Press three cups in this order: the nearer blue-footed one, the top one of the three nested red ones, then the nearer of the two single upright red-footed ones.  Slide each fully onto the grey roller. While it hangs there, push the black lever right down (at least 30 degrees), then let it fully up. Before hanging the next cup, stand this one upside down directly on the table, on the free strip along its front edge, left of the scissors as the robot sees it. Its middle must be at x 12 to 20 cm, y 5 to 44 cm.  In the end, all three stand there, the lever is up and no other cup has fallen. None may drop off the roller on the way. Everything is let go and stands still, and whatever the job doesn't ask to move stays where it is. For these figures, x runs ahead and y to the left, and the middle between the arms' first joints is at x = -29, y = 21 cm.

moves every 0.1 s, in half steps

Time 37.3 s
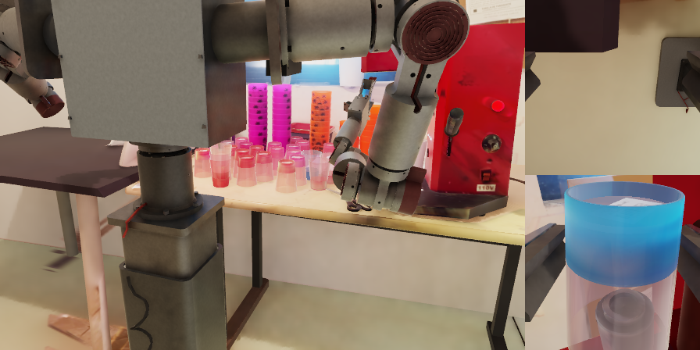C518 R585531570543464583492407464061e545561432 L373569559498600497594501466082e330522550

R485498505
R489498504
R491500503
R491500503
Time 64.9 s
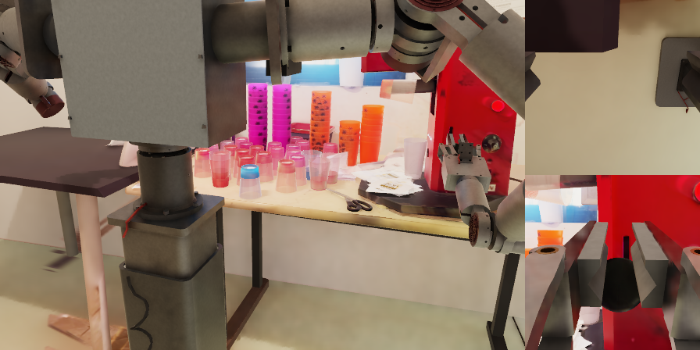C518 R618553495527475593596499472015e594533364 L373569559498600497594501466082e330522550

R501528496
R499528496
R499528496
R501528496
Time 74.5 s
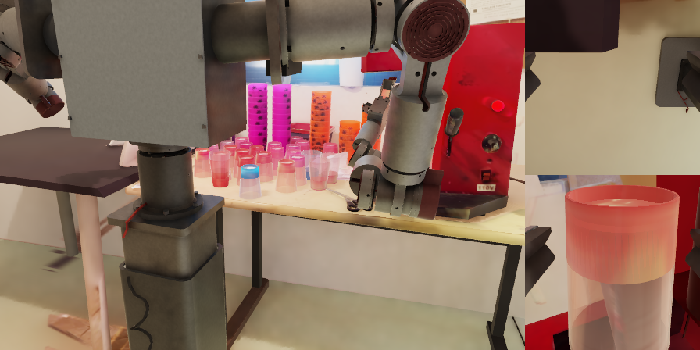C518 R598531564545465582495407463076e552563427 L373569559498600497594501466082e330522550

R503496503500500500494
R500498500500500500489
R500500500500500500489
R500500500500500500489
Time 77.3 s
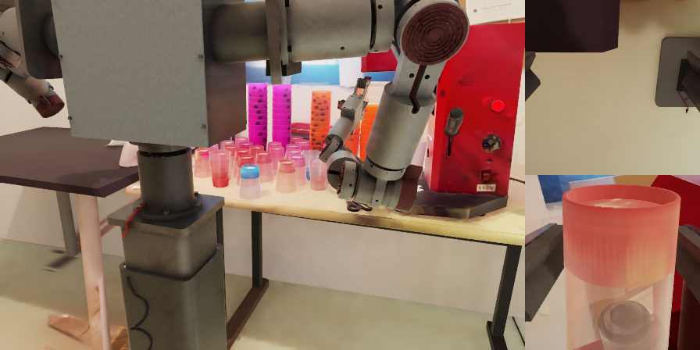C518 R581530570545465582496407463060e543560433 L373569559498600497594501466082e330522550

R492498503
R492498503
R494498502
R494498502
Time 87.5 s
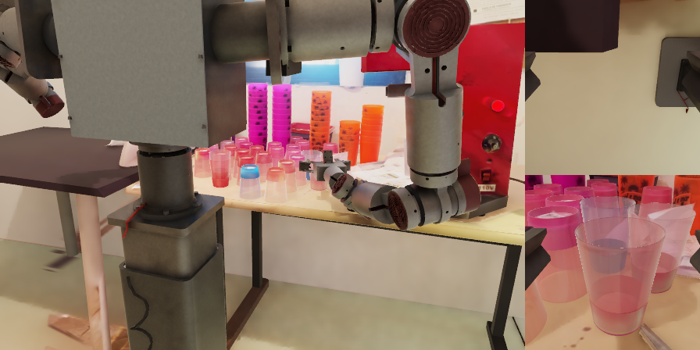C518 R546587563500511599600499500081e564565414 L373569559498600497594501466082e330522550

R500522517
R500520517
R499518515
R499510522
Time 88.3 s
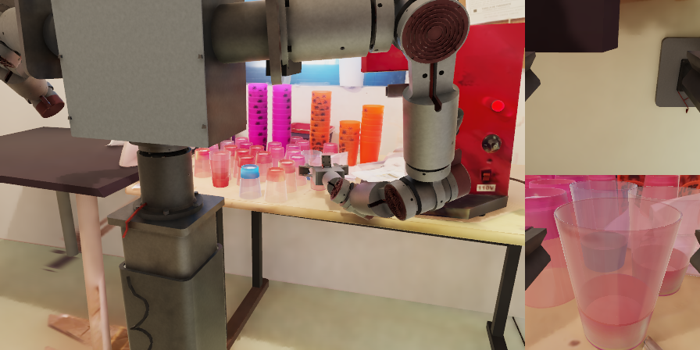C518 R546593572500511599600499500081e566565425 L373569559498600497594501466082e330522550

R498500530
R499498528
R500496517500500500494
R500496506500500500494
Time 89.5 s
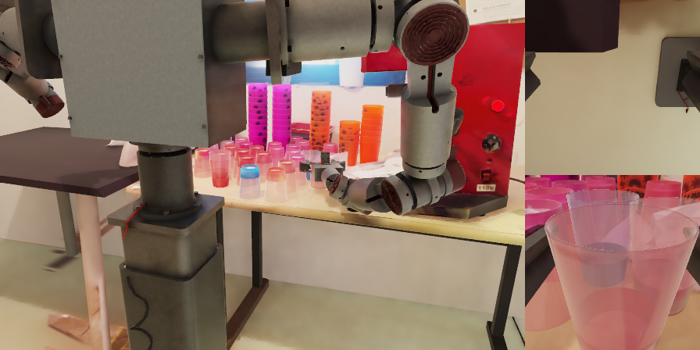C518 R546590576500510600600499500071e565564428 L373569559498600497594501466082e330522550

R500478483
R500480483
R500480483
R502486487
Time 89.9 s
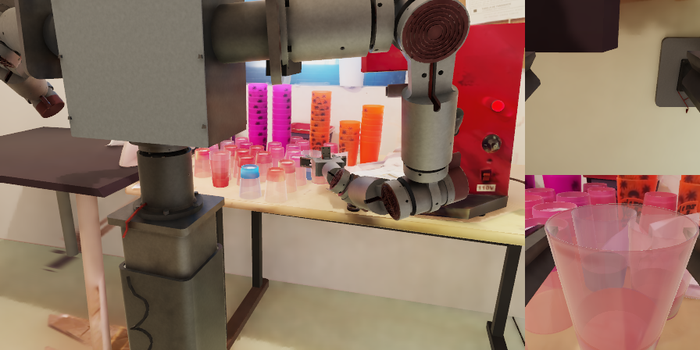C518 R546586573500510600600498500071e564565424 L373569559498600497594501466082e330522550

R501486485
R501482485
R500478483
R500478483
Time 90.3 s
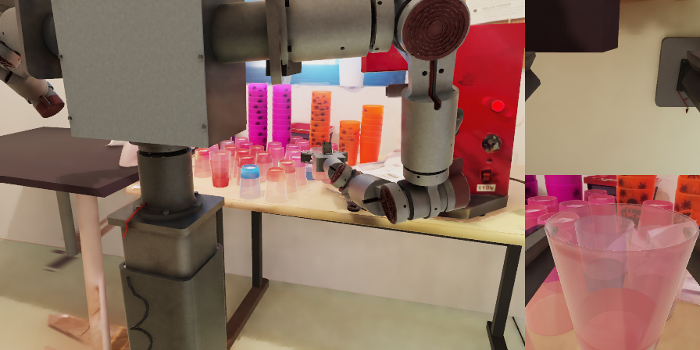C518 R546581569500510599600499500071e562565419 L373569559498600497594501466082e330522550

R500480483
R500486487
R498496494
hold
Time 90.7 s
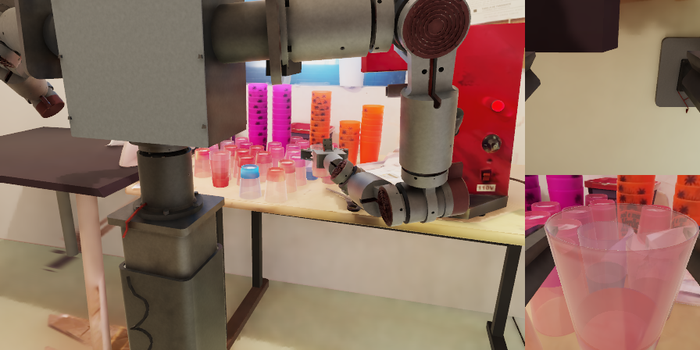C518 R546579568500510599600499500071e560565417 L373569559498600497594501466082e330522550

hold
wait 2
R502498499501500502500e504500501
R505492502502500506500e509500501
R510484505505502513500e512500504
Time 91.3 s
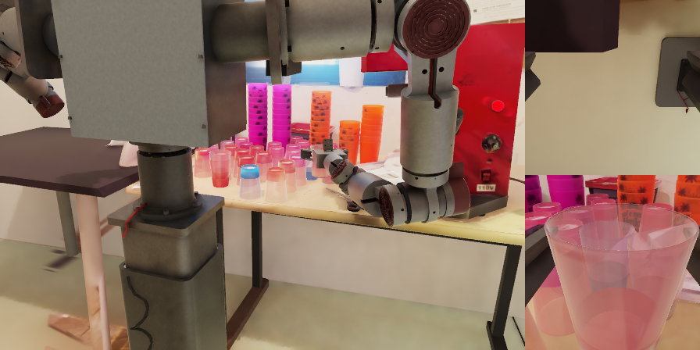C518 R546579567500510599600501500071e560565416 L373569559498600497594501466082e330522550

R517476507509504518500e517500505
R524468508510504522500e524500508
R529462509511504526500e529500509
R531456510513504531500e532498512
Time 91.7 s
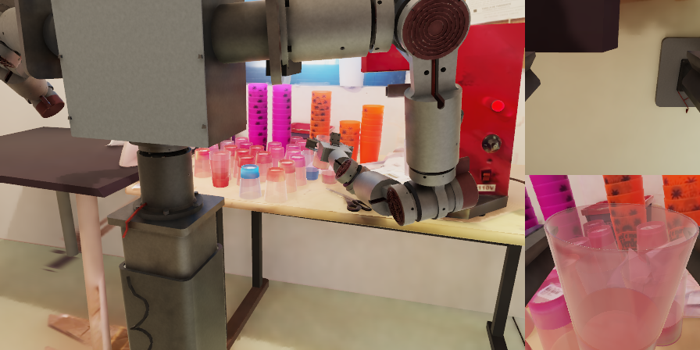C518 R551571569502502600597522498071e566565418 L373569559498600497594501466082e330522550

R535452509515504535500e536498512
R539448509516502537500e539496514
R543446508517502541500e541494513
R547446506517502541500e543492514
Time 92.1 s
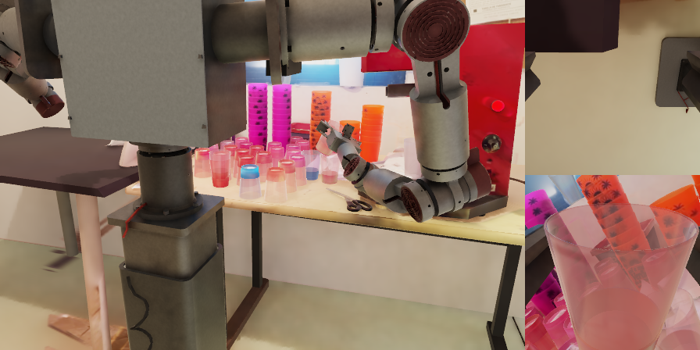C518 R559561571505492600586551500071e573564421 L373569559498600497594501466082e330522550

R549444506518500543500e545490513
R552444502519498542500e545490513
R553444500519496542500e545488511
R553446500519496540500e545486511
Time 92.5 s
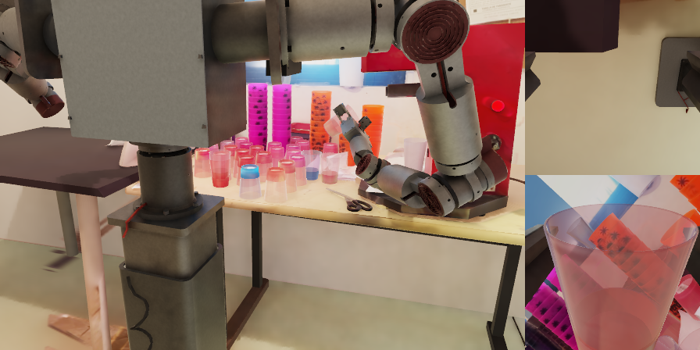C518 R569549571507480598564576511071e582562423 L373569559498600497594501466082e330522550

R552448498517496541500e543486512
R554450497517496541500e540484511
R554454495517496536500e539484509
R549456495516494532500e537484508
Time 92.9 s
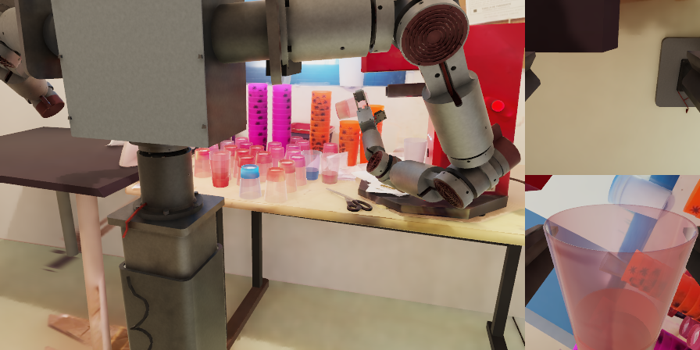C518 R579539570511471595538590523071e590559426 L373569559498600497594501466082e330522550

R547460494513494531500e534486505
R542464493512496528500e529486504
R536470493511496524500e523488504
R530476494509496518500e520490503
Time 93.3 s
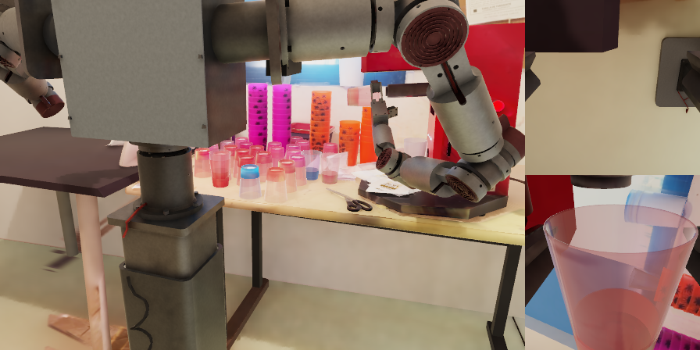C518 R586533569514466593520593531071e595557426 L373569559498600497594501466082e330522550

R524482496507498512500e516492503
R514490497505500507500e507496502
R506496500e503498501
hold
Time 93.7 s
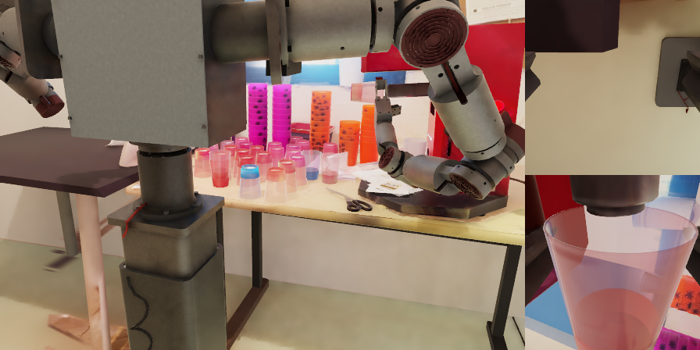C518 R589530568515463592514593535071e597555427 L373569559498600497594501466082e330522550

hold
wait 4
R513500495
R523500494
R529502492
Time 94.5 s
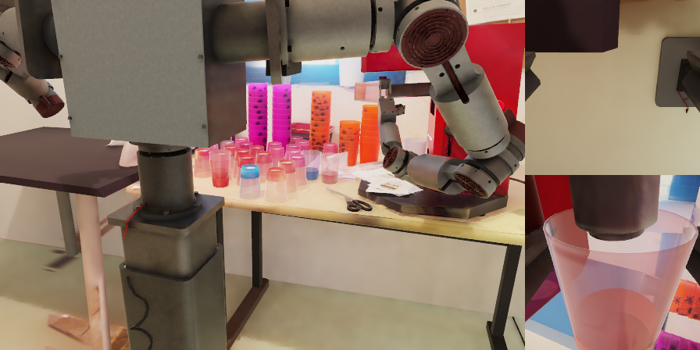C518 R592530568515463592514593535071e599554426 L373569559498600497594501466082e330522550

R529500492
R529500492500502500500
R529500492
R525502493501502502500
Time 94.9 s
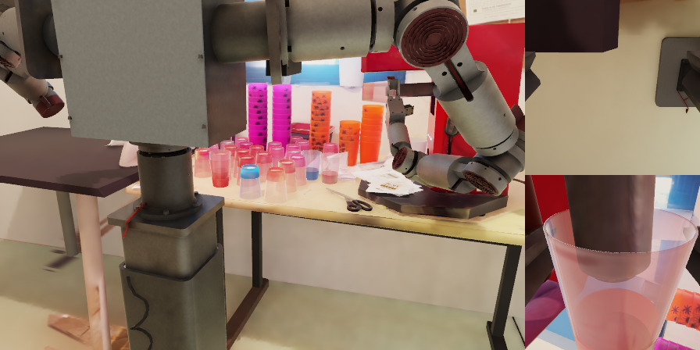C518 R598530566516463591514593535071e602553424 L373569559498600497594501466082e330522550

R525500493
R527502492501500504500
R529502492
R528500490501502502500
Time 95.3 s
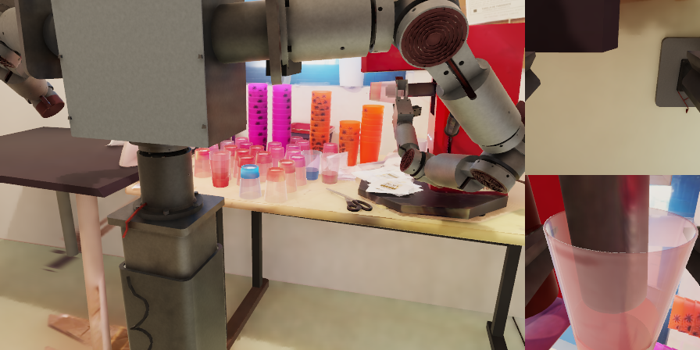C518 R602530565517462591511592536071e604551423 L373569559498600497594501466082e330522550

R526500490501502504500
R523502492
R521502492499500503500
R513502495
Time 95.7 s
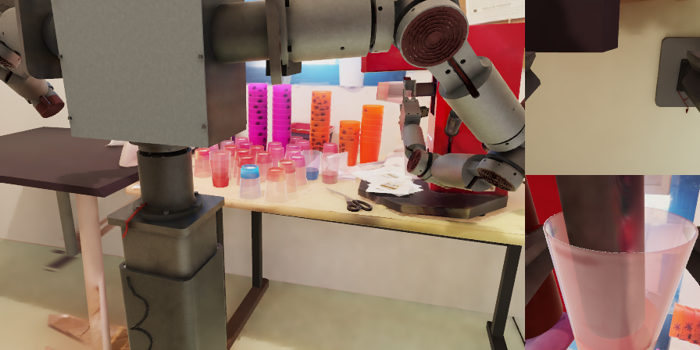C518 R607530563518462591510593536071e606550422 L373569559498600497594501466082e330522550

R511502496
R514500497
R516500496
R513500495
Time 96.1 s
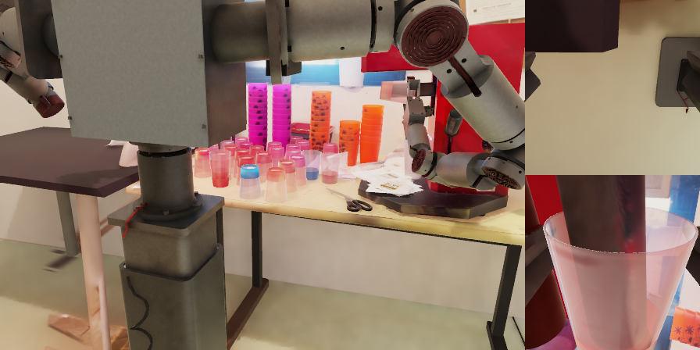C518 R610530562518462591509593537071e608549421 L373569559498600497594501466082e330522550

R509500497
R504500499500500500514
R500500500500500500512
R500502500500500500509
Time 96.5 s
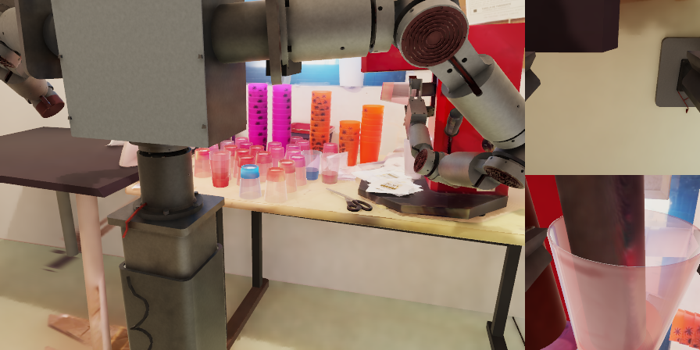C518 R611530562518463591509593536081e608549421 L373569559498600497594501466082e330522550

hold
hold
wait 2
R501502496
R499502492
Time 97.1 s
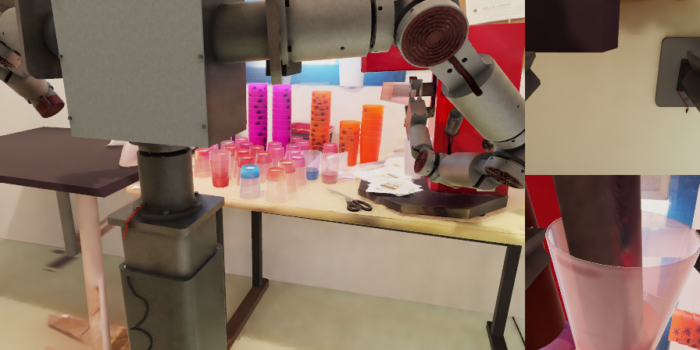C518 R611531561518463591509593536081e609549420 L373569559498600497594501466082e330522550

R499504492
R499504492
R497504492
R498502494
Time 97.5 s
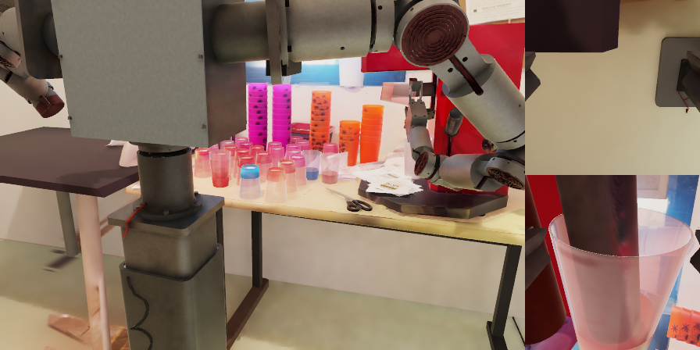C518 R610531560518463591509593536081e609549419 L373569559498600497594501466082e330522550

R501502496
R501502496
R498502494
R498502494
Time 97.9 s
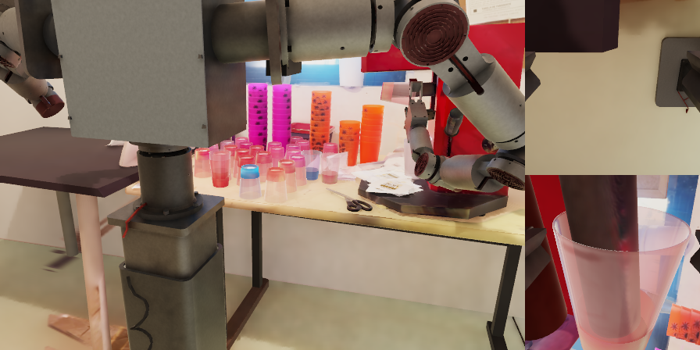C518 R610532559518463591509593536081e609549418 L373569559498600497594501466082e330522550

R501504496
R501504496
R499502496
R499502496
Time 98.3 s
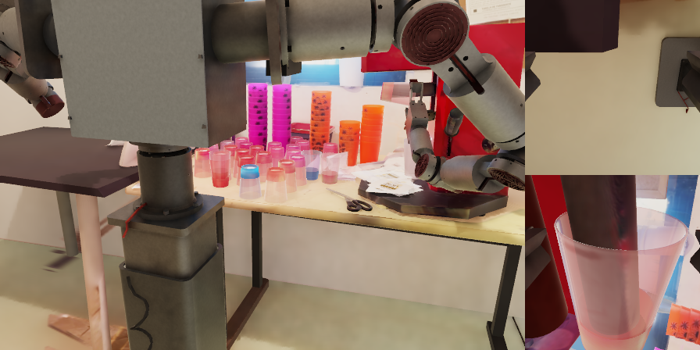C518 R610532558518463591509593536081e609549417 L373569559498600497594501466082e330522550

R499502496
R500502494
R500502494
R501502496
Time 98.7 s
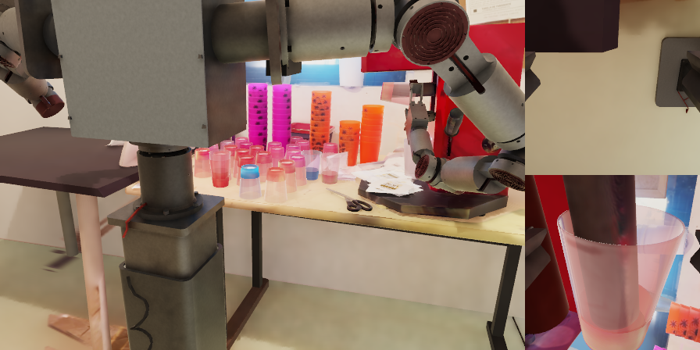C518 R610533557518463591509593536081e609548416 L373569559498600497594501466082e330522550

hold
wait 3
R498504494e499500496
R496514476497504492500e497502480
R491528452494508483500e493504456
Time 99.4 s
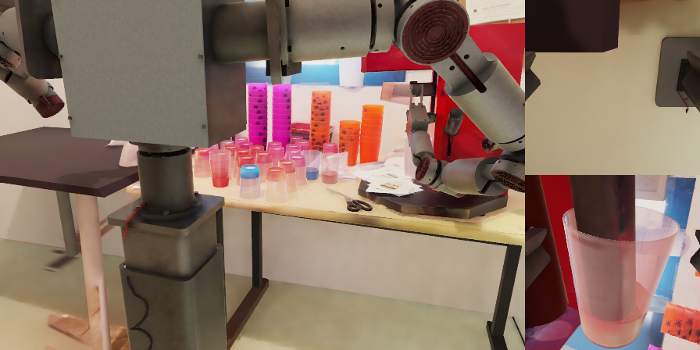C518 R609534553519463591514593535081e608548413 L373569559498600497594501466082e330522550

R487538428491512476500e489502434
R486544407489516470500e486496416
R488542391486518467500e483488402
R491534380484520463500e482478392
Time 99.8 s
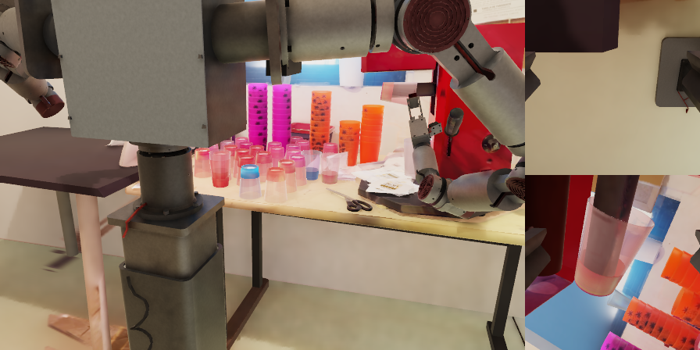C518 R607540534521465591541588524081e606547396 L373569559498600497594501466082e330522550

R493524375483520459500e481468390
R495514374482522457500e480458392
R497504380484522457500e481450401
R497494393486520461500e481446411
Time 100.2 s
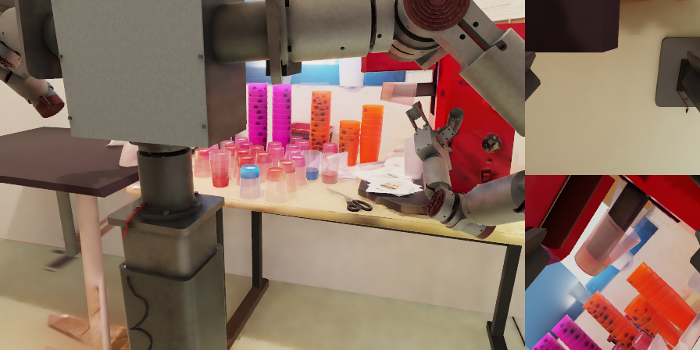C518 R605541512524467591567574509081e602540378 L373569559498600497594501466082e330522550

R498486407484518463500e483444423
R500484423487514469500e486446437
R498486443490510478500e490458455
R498492467495506487500e493474475
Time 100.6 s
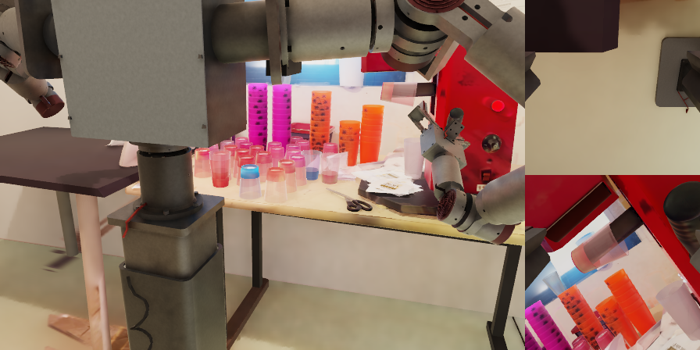C518 R605537496527469591583555495081e599530365 L373569559498600497594501466082e330522550

R500500487e497490491
hold
hold
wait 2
R508492504493504488494
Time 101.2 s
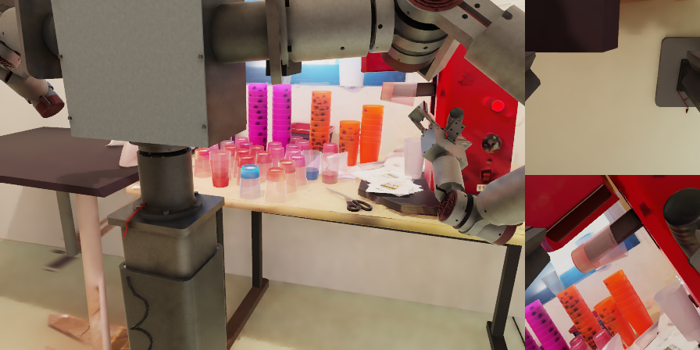C518 R605537495527469591585552493081e599529364 L373569559498600497594501466082e330522550

R515482507489508476494
R512488504493504486489
R512490504492504484489
R515486507489508474489
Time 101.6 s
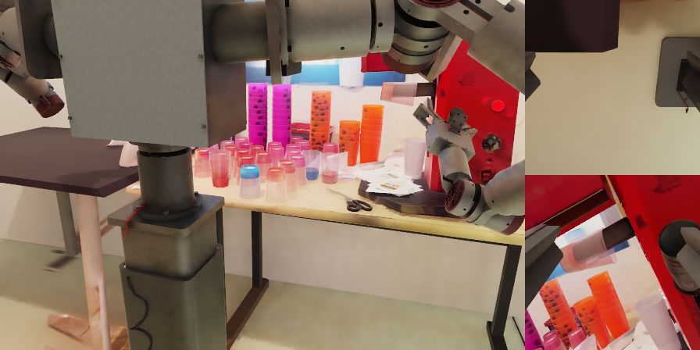C518 R608534496527470592591540487069e600526363 L373569559498600497594501466082e330522550

R510490505495506485489
R510490505495504485489
R515484507489508476489
R512488504492506484489
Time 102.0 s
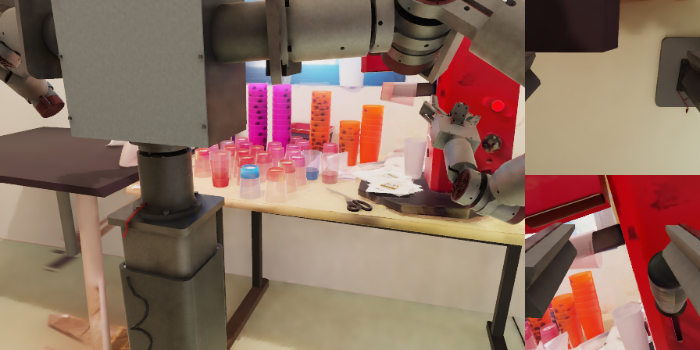C518 R610531497527472592595524479054e601524362 L373569559498600497594501466082e330522550

R512490504493504486489
R516484509489508476489
R511488507492504484489
R512500509497502492489
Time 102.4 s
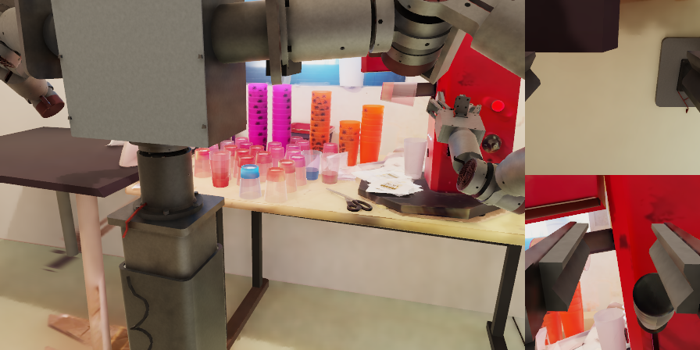C518 R613529499527474593596510475037e601522361 L373569559498600497594501466082e330522550

R518504515497502492489
R522504520497502492489
R520504520495502491489
R520504520495502491489
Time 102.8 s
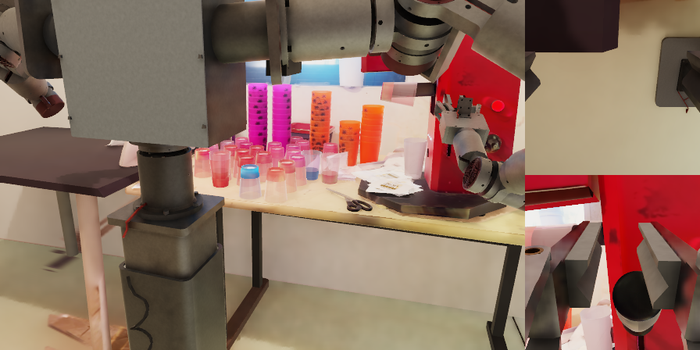C518 R617530502527475593596505473023e603523363 L373569559498600497594501466082e330522550

R520504520497502491491
R517502517497502492495
R508510504
R498520490
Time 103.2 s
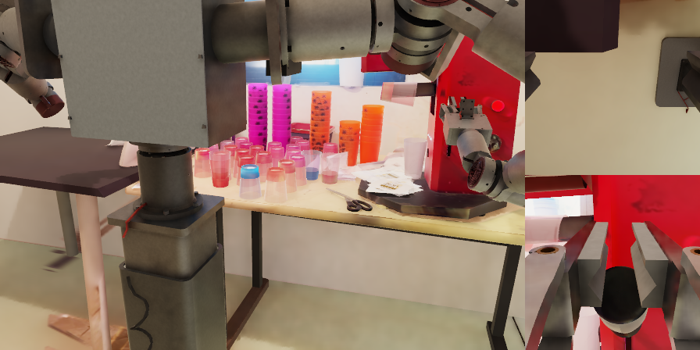C518 R620532504527476593596499472015e604524365 L373569559498600497594501466082e330522550

R497524486
R497526486
R495526487
R495526487
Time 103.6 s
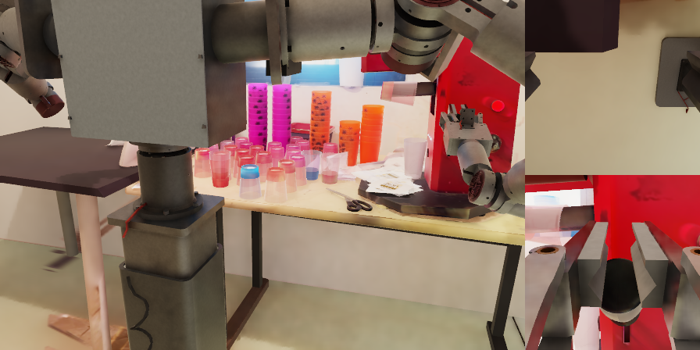C518 R619537501527475593596499472015e603525364 L373569559498600497594501466082e330522550

R497526486
R497526486
R497518492
R498518494
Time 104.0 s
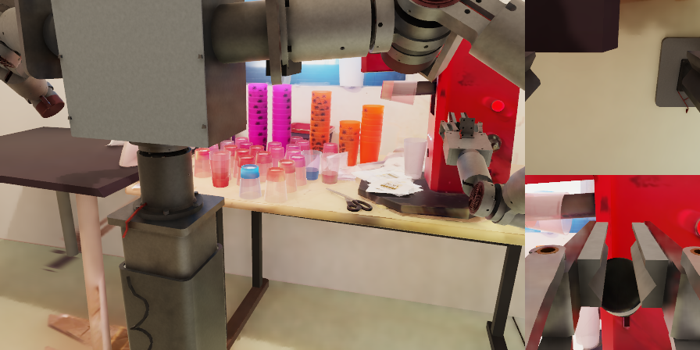C518 R619541499527475593596499472015e602526364 L373569559498600497594501466082e330522550

R499524492
R499528492
R497528492
R497528492
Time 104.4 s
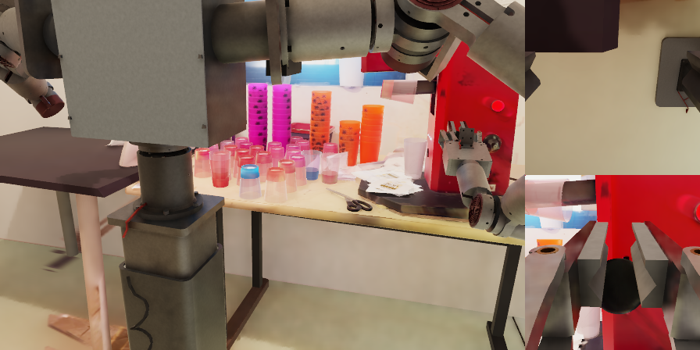C518 R618546497527475593596499472015e601528365 L373569559498600497594501466082e330522550

R498528490
R498528490
R498518494
R499518498
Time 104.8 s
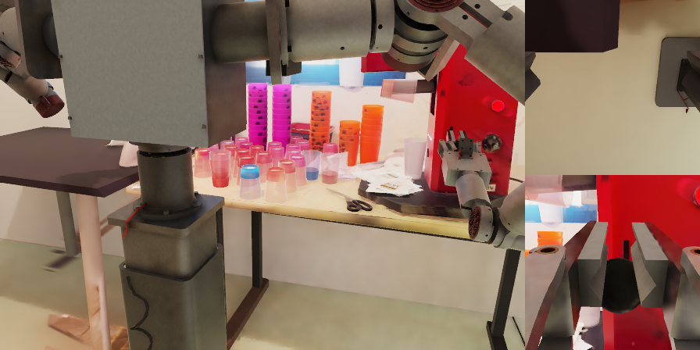C518 R618551496527475593596499472015e599530365 L373569559498600497594501466082e330522550

R501524496
R501528496
R499528496
R499528496
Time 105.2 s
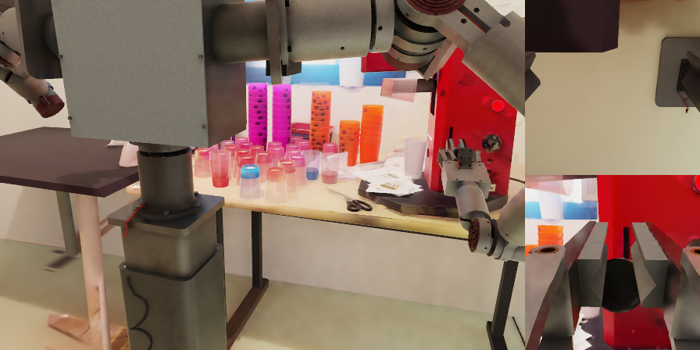C518 R618557494527475593596499472015e598533367 L373569559498600497594501466082e330522550

R501528496
R501528496
R499518498
R500518500
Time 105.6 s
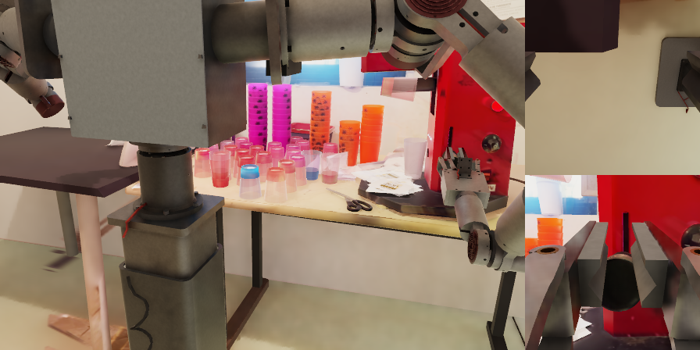C518 R618561494527475593596499472015e597536368 L373569559498600497594501466082e330522550

R500526500
R500530500
R501528502
R501528502
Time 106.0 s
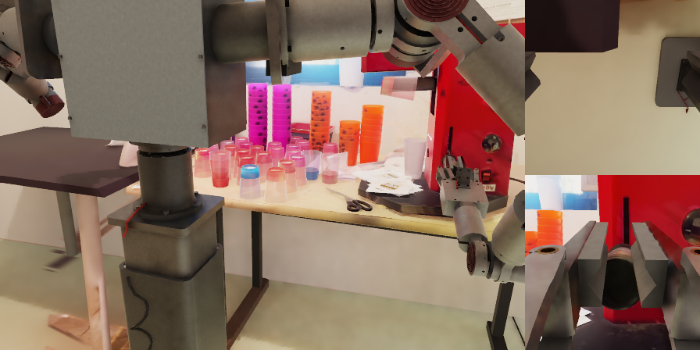C518 R618568494527475593596499472015e595539371 L373569559498600497594501466082e330522550

R503528501
R502528499
R500518500
R499494503
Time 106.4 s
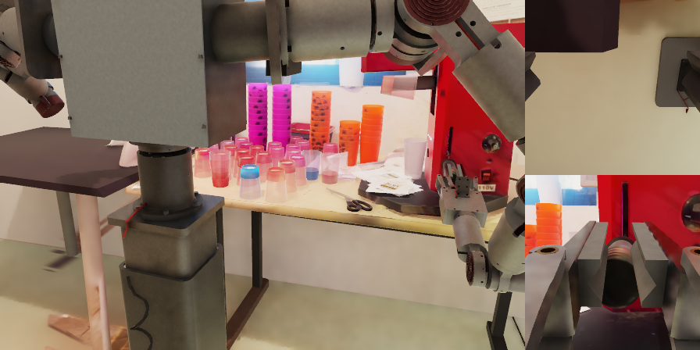C518 R618572494527475593596499472015e594542373 L373569559498600497594501466082e330522550

R499476503
R500474500
R501474497
R499474498
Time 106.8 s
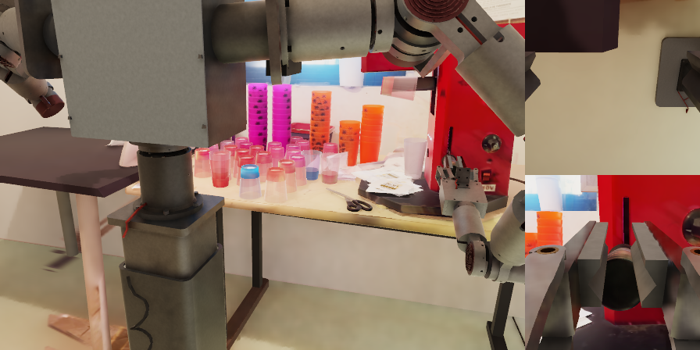C518 R618566494527475593596499472015e595539370 L373569559498600497594501466082e330522550

R500474500
R500472500
R500484500
R500484500
